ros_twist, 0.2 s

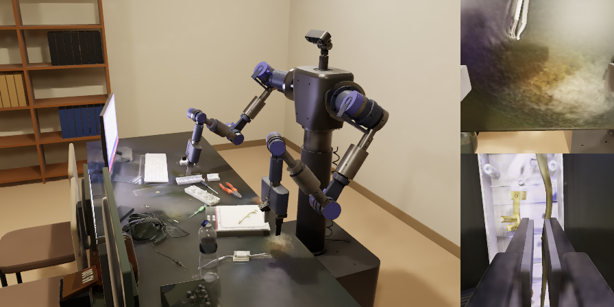R 548 -286 46, 25 -2 -97, -8 -100 0, 7. L 421 474 115, 2 0 -100, -1 -100 0, 90. Camera 1028 1676 890, -32 -88 -34, -94 34 0

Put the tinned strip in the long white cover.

right_twist: {linear: {x: 0.000, y: 0.000, z: 0.000}, angular: {x: -0.02, y: 0.01, z: -0.03}}
right_gripper: {position: 0.000}
left_twist: {linear: {x: 0.000, y: 0.000, z: 0.000}, angular: {x: 0.00, y: 0.00, z: 0.00}}
left_gripper: {position: 0.089}
